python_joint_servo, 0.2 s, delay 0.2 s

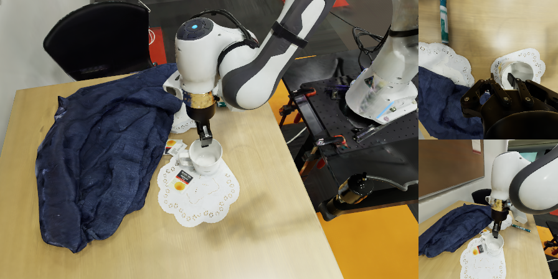R joints 3 25 -1 -124 8 149 -7, 562 23 89, -1 7 -100, 0 100 7, 44. Camera 643 422 731, -13 -51 -85, -97 24 0
arm.servo_j([0.045, 0.440, -0.020, -2.161, 0.146, 2.601, -0.117])
arm.gripper.move(0.044)

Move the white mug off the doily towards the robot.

arm.servo_j([0.042, 0.486, -0.015, -2.150, 0.153, 2.635, -0.125])
